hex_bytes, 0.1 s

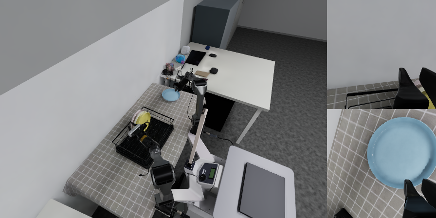R 135 980 1152, -40 89 21, 92 39 8, 17. L -204 815 608, -69 4 72, 71 -18 69, 26. Camera 1101, 1 73 68, 100 -1 0

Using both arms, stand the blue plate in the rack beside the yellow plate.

82F8B183D7C57CB8B2D24800800800800800800BDE
